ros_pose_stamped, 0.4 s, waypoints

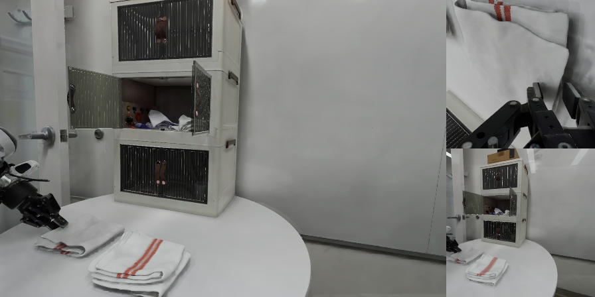R 578 189 30, 27 -64 -72, 9 76 -65, 29. Camera 39 -379 351, 98 15 -11, 16 -99 4
pose: {position: {x: 0.5776, y: 0.1894, z: 0.0295}, orientation: {x: -0.008, y: 0.927, z: -0.347, w: 0.145}}
gripper: {position: 0.0293}

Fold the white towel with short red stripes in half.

pose: {position: {x: 0.5763, y: 0.1905, z: 0.0295}, orientation: {x: -0.010, y: 0.927, z: -0.347, w: 0.141}}
gripper: {position: 0.0000}
